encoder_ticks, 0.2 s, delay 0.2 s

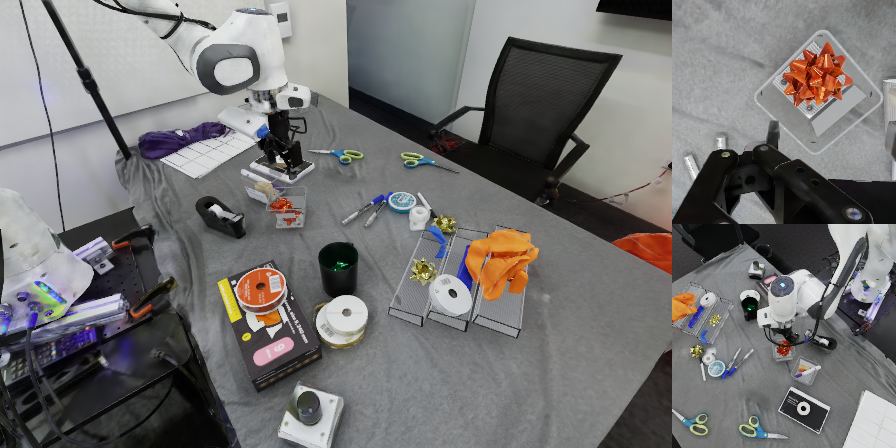R joints -15 14 10 -129 -4 143 -14, 537 -48 161, 0 0 -100, -17 98 0, 78. Camera 258 -721 617, 40 63 -67, 82 -57 -5
1878,2204,2158,575,2008,3679,1886,78

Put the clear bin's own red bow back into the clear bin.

done
